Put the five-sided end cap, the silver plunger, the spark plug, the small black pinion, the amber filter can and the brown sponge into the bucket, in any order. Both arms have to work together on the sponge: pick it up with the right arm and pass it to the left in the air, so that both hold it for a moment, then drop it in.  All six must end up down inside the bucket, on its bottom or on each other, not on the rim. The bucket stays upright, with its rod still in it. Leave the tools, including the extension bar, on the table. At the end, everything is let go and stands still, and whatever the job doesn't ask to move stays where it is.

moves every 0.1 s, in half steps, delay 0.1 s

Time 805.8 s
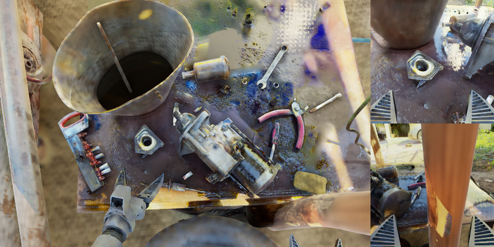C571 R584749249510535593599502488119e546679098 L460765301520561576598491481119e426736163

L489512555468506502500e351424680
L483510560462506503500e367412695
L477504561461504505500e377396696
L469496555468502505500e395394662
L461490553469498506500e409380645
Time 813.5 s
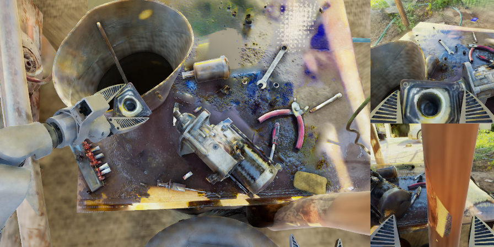C571 R584749249510535593599502488119e546679098 L461702336555563555557520420098e388670215

L464480558503492505490
L456470569506490505490e513506548
L473466550506494502490e512516537
L481494544500496503490
L468514551498494506490
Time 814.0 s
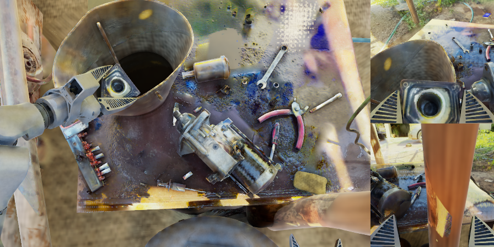C571 R584749249510535593599502488119e546679098 L453700348548565559560524424098e391670224

L460510560501494508490
L478498541502496504490
L482512532501498506490
L474540533497498510490
L473550537494498511490
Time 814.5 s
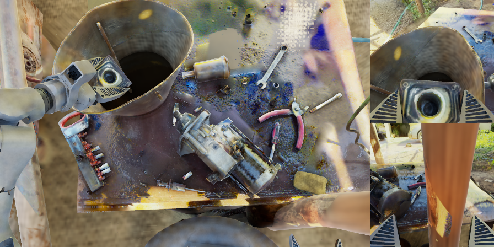C571 R584749249510535593599502488119e546679098 L445709359540571558562526426098e394669232

L483528528498500506490
L485530522497500508490
L477550523494500511490
L477558525493502512490
L485536519497502508490
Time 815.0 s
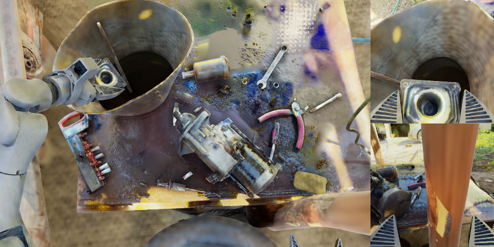C571 R584749249510535593599502488119e546679098 L439720364534577555560527425098e397669238

L486536517497502508490
L478552518494502511490e515488522
L480562520493502512490e522486530
L484526520498500509490
L485532519495502509490
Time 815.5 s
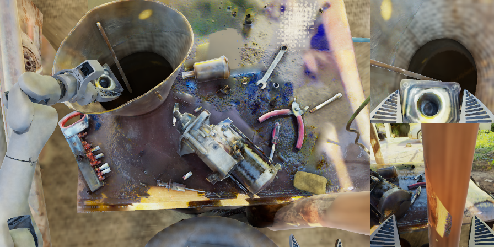C571 R584749249510535593599502488119e546679098 L434734367527583549557528423098e402668244

L482554519491504511490
L484564520491504511490
L495538516495502506490
L502542514495504506490
L502558517493506509490e543492539
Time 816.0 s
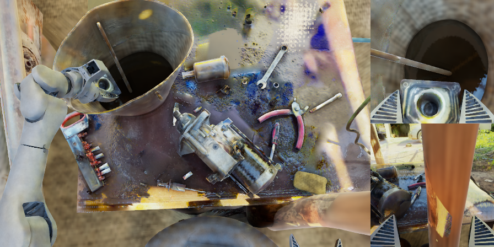C571 R584749249510535593599502488119e546679098 L430746371521588544553527420098e409669251

L505568517491506511490e554490545
L505532522496504505490
L512526517499504502490
L513532510499506502490
L509534507499504504490
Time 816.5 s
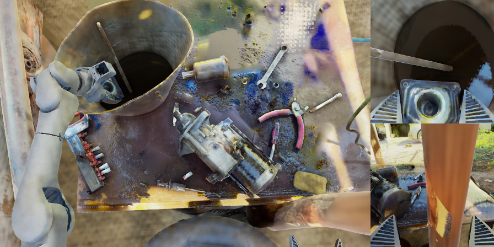C571 R584749249510535593599502488119e546679098 L431759374517591538549525417098e418668259

L505530507
L506524505499504502490
L503522502
L505514504
L502512504
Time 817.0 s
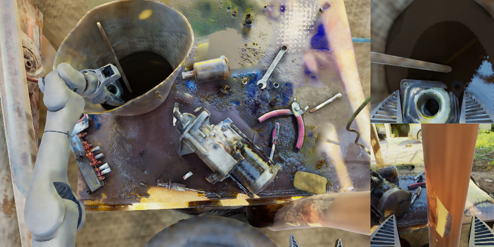C571 R584749249510535593599502488119e546679098 L433765375517592536547525415098e423669262

L502512504500502503490
L503512502e518492509
L502512504e518490509
L497496510
L499496507502500501522
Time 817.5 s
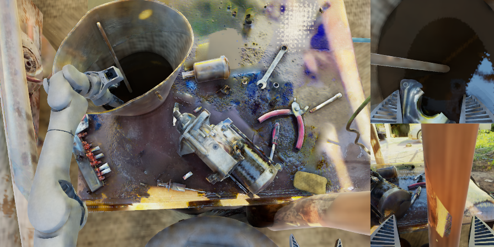C571 R584749249510535593599502488119e546679098 L433769375516592536546525415098e426669263

L503498502500502500522
L500498503500500500521
L500498503500500500505
hold
hold
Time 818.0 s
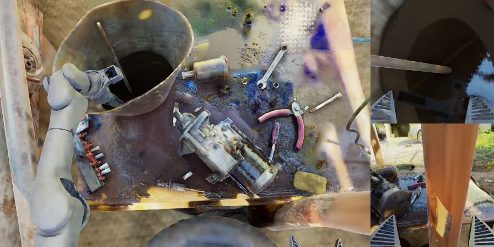C571 R584749249510535593599502488119e546679098 L433768375516592536546525415118e427668264

hold
hold
hold
hold
hold
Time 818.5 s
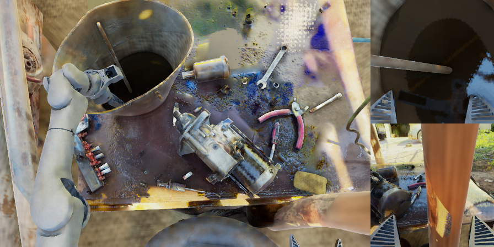C571 R584749249510535593599502488119e546679098 L433768375516592536546525415118e426668263

L502474497502500497500
L507446495505498491500
L506418487508494486472
L505404481511494483472
L504398472514492483460
L506398469515492481470
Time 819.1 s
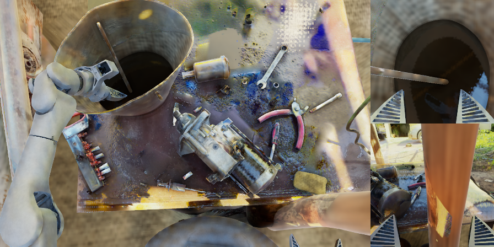C571 R584749249510535593599502488119e546679098 L437750373525587543550526417081e412665254

L508400461514494483476
L509404456512494481493
L514404453511494483500
L514408450511496483500
L516410444511498483500
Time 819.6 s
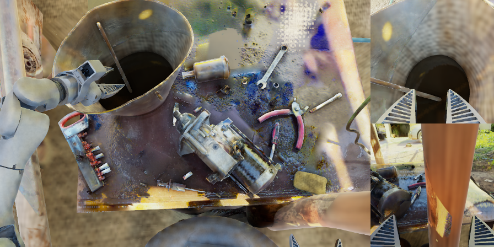C571 R584749249510535593599502488119e546679098 L443723364538575554557527423050e397661236

L514416440510498485500
L519426431507498485500e473488425
L525432423504500485500e478496421
L527494417496502489500
L528528423493502492500
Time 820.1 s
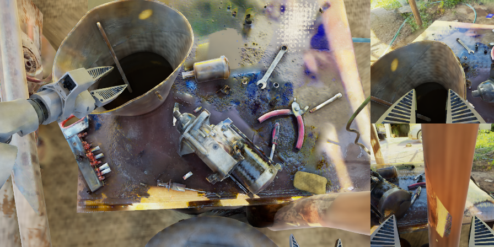C571 R584749249510535593599502488119e546679098 L451696349549562561561526425050e390658218

L534550418491502493500
L526556434488502496500e491546470
L532570431488502496500e487574477
L534574430489502494500
L540570430489504491500
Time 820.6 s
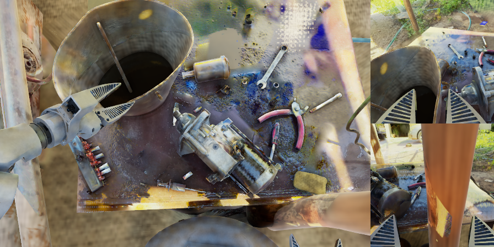C571 R584749249510535593599502488119e546679098 L457698336553559561561523424050e387668210

L526548454492502494500
L521554470494500495500e501558493
L521562473495498496500e503566490
L530570468495498493500
L516544480497498495500
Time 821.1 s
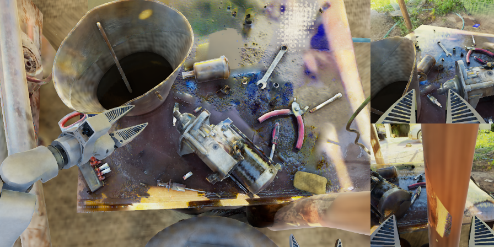C571 R584749249510535593599502488119e546679098 L465712326557559557561516423050e387685206

L509550495495496496500
L506564505497492498500
L512578504497492495500
L509550502498496496500e501518488
L508548506498496496500e502512494
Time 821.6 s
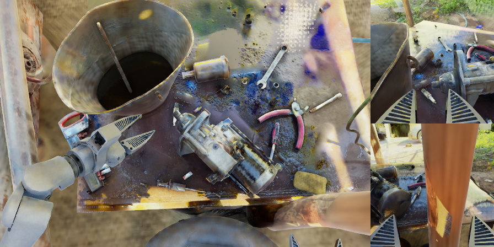C571 R584749249510535593599502488119e546679098 L467726326556558559565512425050e388695204

L504560514497492498500
L505574517495490496500
L500542513500494497500
L502542514500494497500
L504560521498490496500
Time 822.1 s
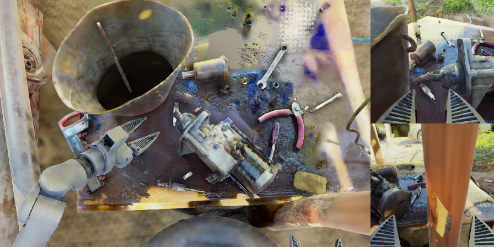C571 R584749249510535593599502488119e546679098 L468738329555558560569510428050e390699203

L507570523497490495500
L502538517500494497500
L502538520500492497500
L507554526500490497500
L509560527498490496500
